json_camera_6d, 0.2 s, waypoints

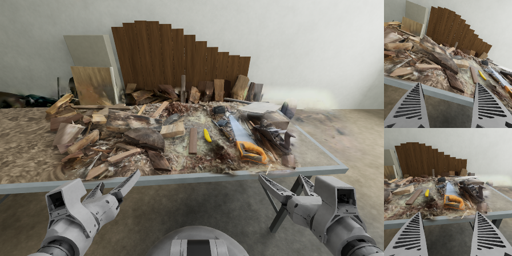R 286 161 499, 1 -21 98, 100 2 0, 119. L -236 168 507, 0 -21 98, 94 -33 -7, 119. Base. Camera 605, 0 -83 -55
{"right": {"position": [0.286, 0.161, 0.499], "rotation": [0.020, -0.977, -0.214, 1.000, 0.021, -0.003], "gripper": 0.119}, "left": {"position": [-0.236, 0.168, 0.507], "rotation": [-0.339, -0.919, -0.201, 0.941, -0.332, -0.068], "gripper": 0.119}, "base": [0.000, 0.000, 0.000]}

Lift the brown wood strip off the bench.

{"right": {"position": [0.286, 0.161, 0.499], "rotation": [0.020, -0.977, -0.214, 1.000, 0.021, -0.003], "gripper": 0.119}, "left": {"position": [-0.236, 0.168, 0.507], "rotation": [-0.339, -0.919, -0.201, 0.941, -0.332, -0.068], "gripper": 0.119}, "base": [0.008, 0.001, 0.000]}
